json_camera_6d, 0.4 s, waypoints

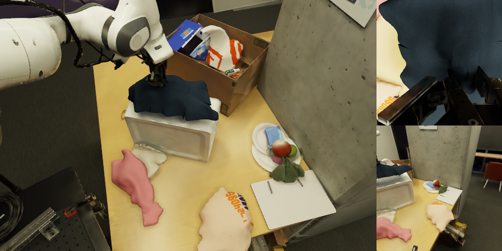R -93 -153 895, 10 52 85, 23 -84 49, 29. Camera 1044, 0 -61 -79
{"arm": {"position": [-0.093, -0.153, 0.895], "rotation": [-0.968, -0.146, 0.203, 0.229, -0.843, 0.487], "gripper": 0.029}}

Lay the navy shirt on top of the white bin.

{"arm": {"position": [-0.091, -0.150, 0.933], "rotation": [-0.967, -0.142, 0.212, 0.230, -0.844, 0.484], "gripper": 0.000}}
